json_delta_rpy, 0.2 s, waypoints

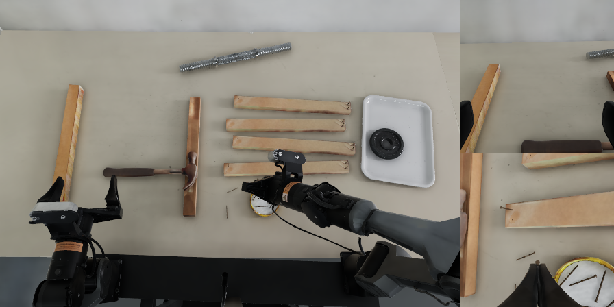R 199 -70 85, 38 45 -81, 1 -88 -48, 0. L 181 305 190, 96 3 -27, 2 -100 -5, 106. Camera 1 4 851, 34 -1 -94, -2 -100 0

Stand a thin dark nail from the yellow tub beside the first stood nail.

{"right": {"position": {"x": 8.7, "y": 5.8, "z": 3.0}, "rotation": {"roll": -6.6, "pitch": -14.4, "yaw": 16.3}}, "left": {"position": {"x": 0.0, "y": -0.1, "z": 0.1}}}
